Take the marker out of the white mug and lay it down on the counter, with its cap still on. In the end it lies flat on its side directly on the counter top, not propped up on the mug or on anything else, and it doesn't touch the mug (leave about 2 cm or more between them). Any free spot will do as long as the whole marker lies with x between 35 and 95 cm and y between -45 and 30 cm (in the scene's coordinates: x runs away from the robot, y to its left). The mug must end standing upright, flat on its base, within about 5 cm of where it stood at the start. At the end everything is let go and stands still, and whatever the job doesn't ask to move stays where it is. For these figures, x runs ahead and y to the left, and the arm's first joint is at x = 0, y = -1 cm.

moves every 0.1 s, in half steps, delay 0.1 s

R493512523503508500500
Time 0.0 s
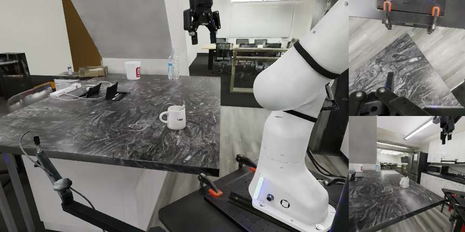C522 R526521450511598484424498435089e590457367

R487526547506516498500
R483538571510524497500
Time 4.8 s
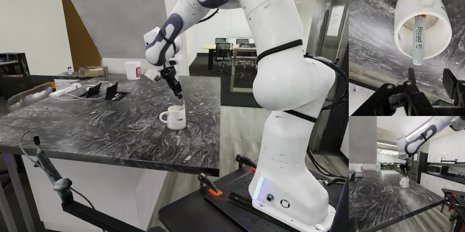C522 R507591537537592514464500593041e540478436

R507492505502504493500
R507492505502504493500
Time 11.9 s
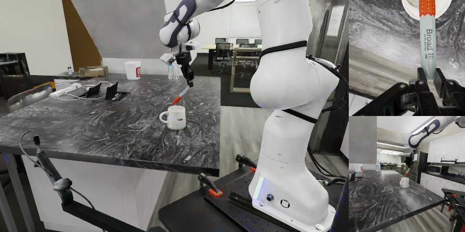C522 R522577538527596506474501597018e550470432

R499498506
R499498506
hold
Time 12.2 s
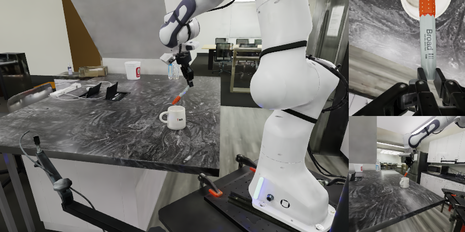C522 R522576539527596506474501597018e550470432

hold
hold
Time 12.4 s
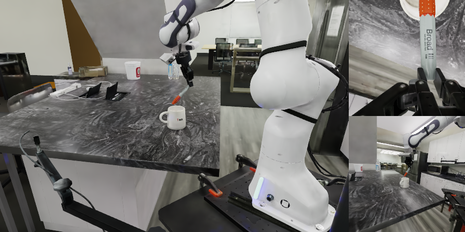C522 R522576539527596506475501597018e550470432

hold
hold
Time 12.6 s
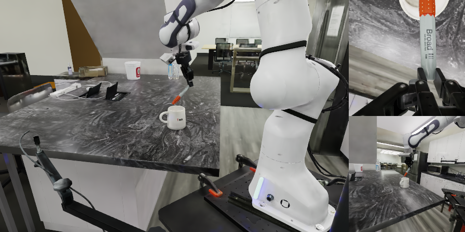C522 R522576539527596506475501597018e550470432

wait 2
R497502513498500510490
R494506528495500519490
R490520552492498532490
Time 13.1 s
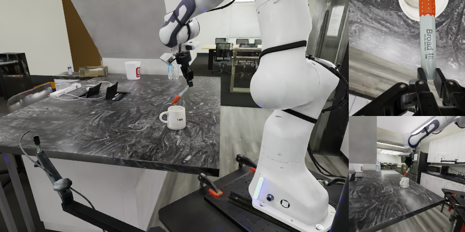C522 R521577539524597505477501597018e550471433

R492534573492496540490
R491554584491496546490
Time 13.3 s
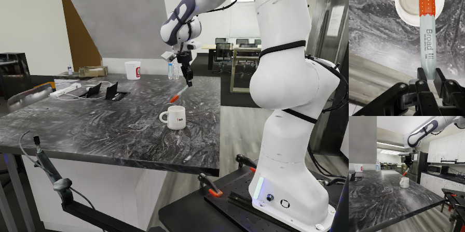C522 R520578543515599502477502597018e551473436

R488570587492496548490
R485562571495494538490
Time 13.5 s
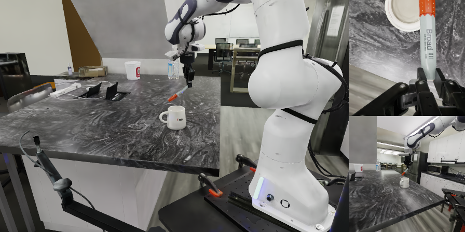C522 R520582548503600498477502597018e552476440

R483568565495494535490
R479570560496494537490
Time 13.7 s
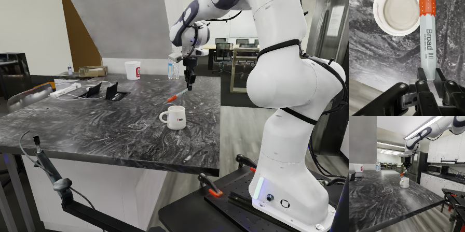C522 R520587552495600496477503597018e554480445

R478566556496496534490
R484574557498496535490
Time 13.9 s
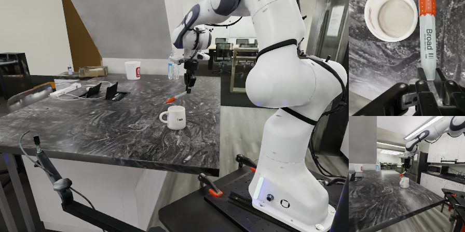C522 R518592555486599494476503597018e555485449

R488582556498498535490
R487584554498498535490
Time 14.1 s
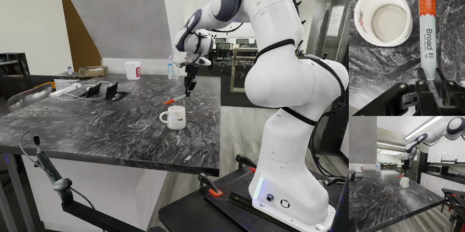C522 R517598557478597491476503597018e557490454

R490588552496498537490
R491590549497498538490
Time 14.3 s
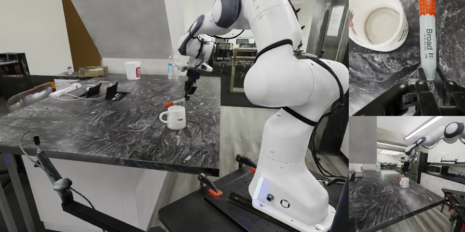C522 R517605559470595490476503597018e559496458

R491588546496498537490
R495562535499500527490
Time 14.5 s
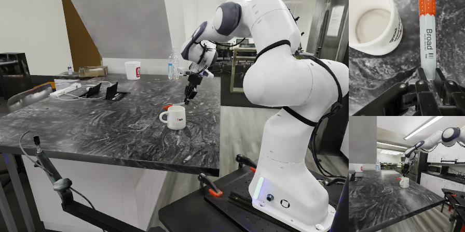C522 R516612562462592488475502597018e562503461

R495554529499500518490
R495544525501498514490
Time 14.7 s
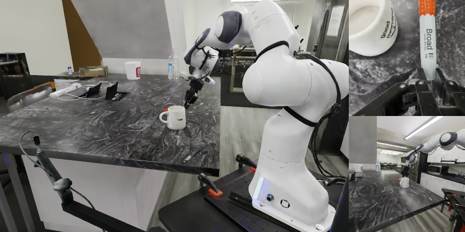C522 R517618563458590487476502597018e563508464

R492540522502498512490
R494536518502498509490
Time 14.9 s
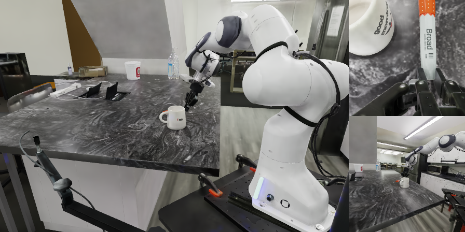C522 R516621564456589487475502597018e563512465

R500530516501498507490
R501524514502500506490
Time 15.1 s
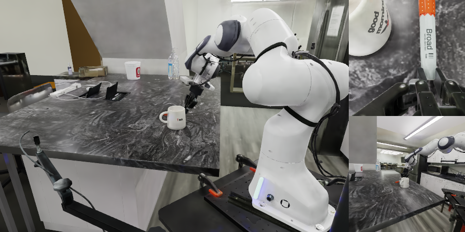C522 R515624565455589487475502597018e563515466

R503518513502500506490
R503516510502500506490
